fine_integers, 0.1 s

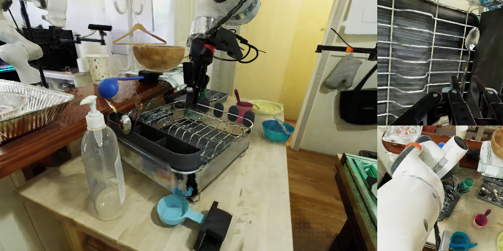R 602 118 201, -4 48 -88, 11 87 47, 19. Camera 391 614 380, 36 -82 -44, -91 -42 4
60222,11796,20077,-1479,-29813,-7559,1898

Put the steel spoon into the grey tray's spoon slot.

60794,15961,17513,-3617,-29551,-8636,1860
